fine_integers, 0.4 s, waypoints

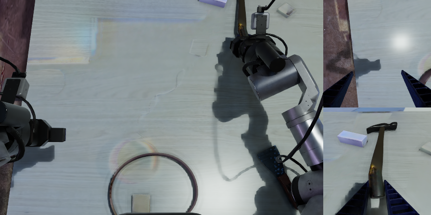R 665 -312 75, 82 3 -58, 4 -100 1, 32. L 329 240 178, 27 -1 -96, -1 -100 0, 103. Camera 146 -5 902, 33 -6 -94, -1 -100 6
66476,-31234,7519,-27740,-658,-14410,3167,32901,24049,17768,31072,-195,4337,10305

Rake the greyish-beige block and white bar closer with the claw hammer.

65434,-26638,7680,-26768,-3030,-14018,0,32896,24054,17779,31077,-176,4334,10318
